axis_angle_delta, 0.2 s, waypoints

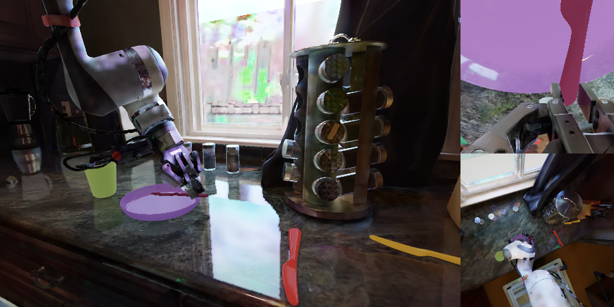R 415 -90 38, 3 -53 -85, 100 -3 5, 19. Camera -36 -393 252, 88 41 -23, 42 -91 -3

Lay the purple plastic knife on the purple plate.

position: 0.2 0.2 0.2; rotation: 0.43 -0.87 0.24 1.2; gripper: 0.0
